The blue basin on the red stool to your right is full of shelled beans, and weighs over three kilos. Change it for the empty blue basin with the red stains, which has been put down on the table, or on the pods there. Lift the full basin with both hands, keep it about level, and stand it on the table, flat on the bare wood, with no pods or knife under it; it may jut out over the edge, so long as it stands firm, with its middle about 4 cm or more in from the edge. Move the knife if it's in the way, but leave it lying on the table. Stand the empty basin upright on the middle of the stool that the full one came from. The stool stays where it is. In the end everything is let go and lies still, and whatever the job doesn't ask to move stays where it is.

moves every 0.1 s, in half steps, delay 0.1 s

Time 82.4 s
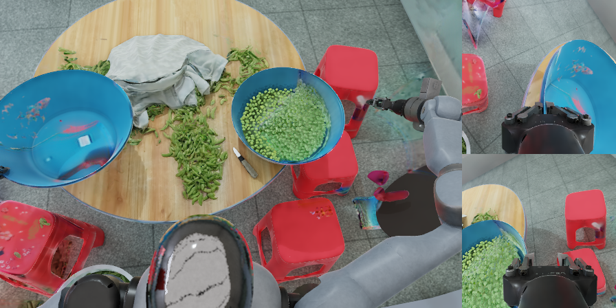C564 R627752426477575562595530499045e616663300 L343742357494578562547448571007e362690222

L583440526503508500494
L578452529503510500494
L569464528503510500494
L568470529504512501494
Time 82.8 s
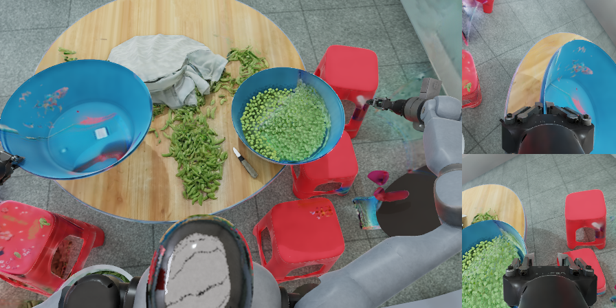C564 R627752426477575562595530499045e616663300 L356735361497579562550448569007e360690225

L570474530503514500494
L567478528504512498494
L547478523505510496494e494536528
L538484516504508498494e495532524
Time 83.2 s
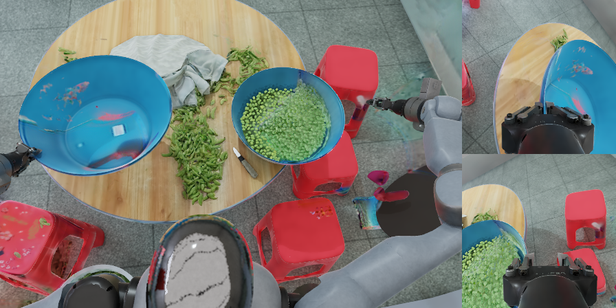C564 R627752426477575562595530499045e616663300 L368732365501578562555448565007e358693231

L537486518504508498494e496520522
L535486517504508498494
L528490513503506500494
L523488513
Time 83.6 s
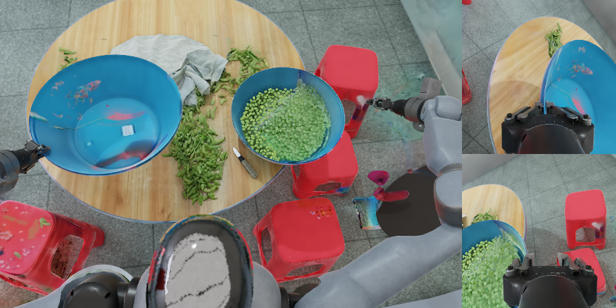C564 R627752426477575562595530499045e616663300 L374731367504578562558447562007e358699235

L520490510503504500494
L517490508
L517490508
L518490509504504498494
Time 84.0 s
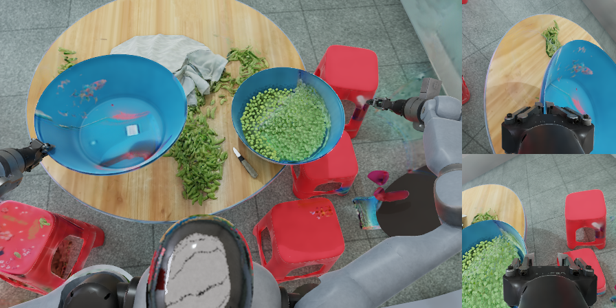C564 R627752426477575562595530499045e616663300 L377731368505578562559448561007e357699237

L516490509e500516513
L514490508e500518513
L508488506
L505488506
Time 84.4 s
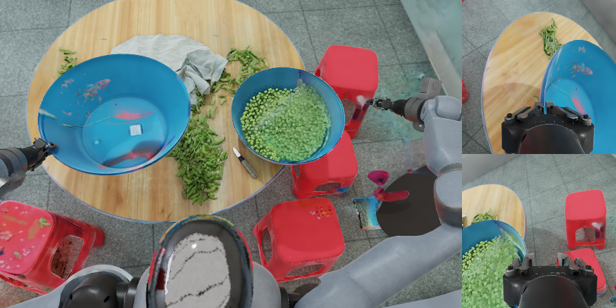C564 R627752426477575562595530499045e616663300 L379731369507578562560447560007e357701238

L504490505
L504490505
L502492504
L502492504
L502494504
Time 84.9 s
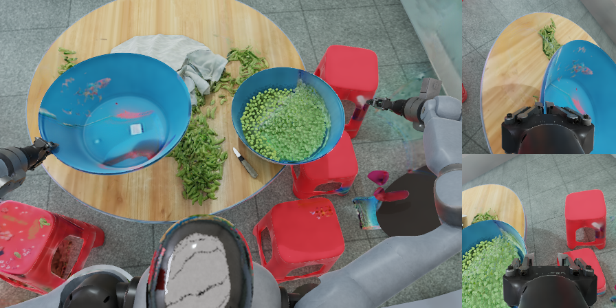C564 R627752426477575562595530499045e616663300 L379730369507577563560447559007e357702238

L502496501
hold
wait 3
L528500509500508500494
L555500517500516500494
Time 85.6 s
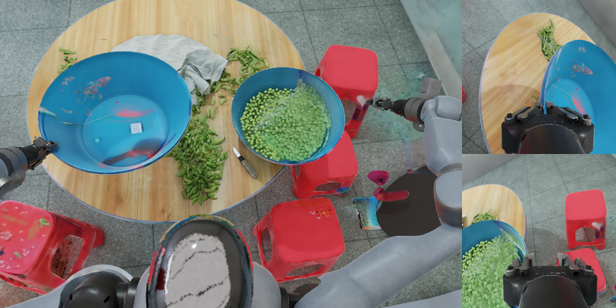C564 R627752426477575562595530499045e616663300 L380730370507577563560446559007e357702239

L575500520498520499494e494528551
L574500518498518499494e496536558
L574494521500518500494e496520555
L574496518500516500494
